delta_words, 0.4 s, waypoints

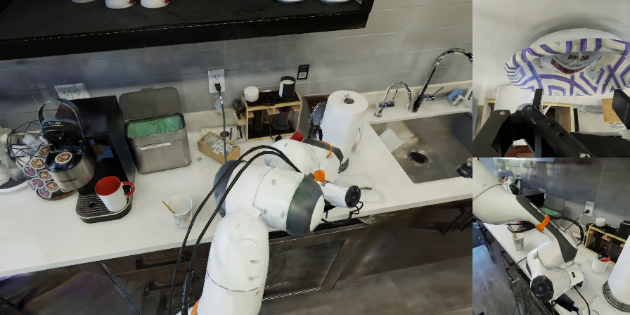R 222 949 768, -33 63 70, -90 1 -43, 74. Camera 1008, -1 73 69, 100 1 0

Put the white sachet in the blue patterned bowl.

R right 19 up 92 near 41 tipnear 6 cw 1 tipright 2 open 13
